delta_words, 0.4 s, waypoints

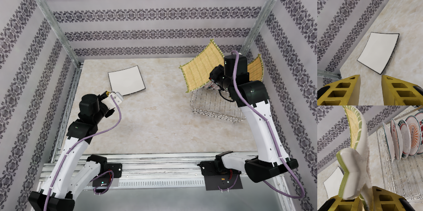R 238 581 484, -5 59 81, 80 50 -32, 8. L -232 695 444, 21 43 88, 60 65 -46, 23. Camera 952, -1 87 49, 100 1 0

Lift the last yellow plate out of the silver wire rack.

R left 127 down 61 near 47 tipaway 3 ccw 8 tipleft 16 close 8 L right 0 tipaway 0 open 1
